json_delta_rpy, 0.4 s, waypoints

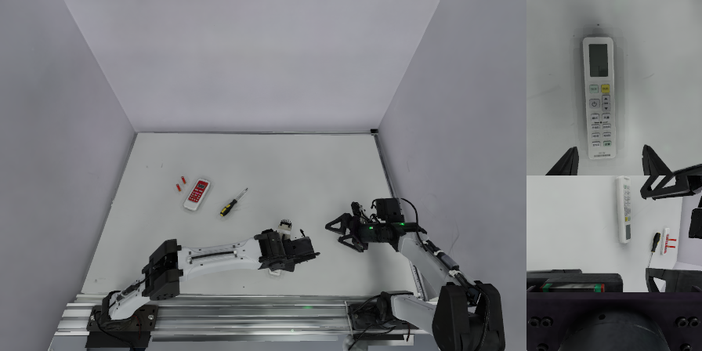R 233 -267 110, 25 73 -63, 22 60 77, 85. L 166 -83 88, 33 -12 -94, -25 -97 3, 52. Camera -116 -25 964, 56 -1 -83, -1 -100 0

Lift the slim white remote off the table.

{"right": {"position": {"x": 0.1, "y": -0.1, "z": -0.1}, "rotation": {"roll": 0.1, "pitch": 0.1, "yaw": 0.0}}, "left": {"position": {"x": 12.6, "y": 1.9, "z": -48.3}, "rotation": {"roll": 2.2, "pitch": 0.5, "yaw": 0.7}, "grip": 0.54}}
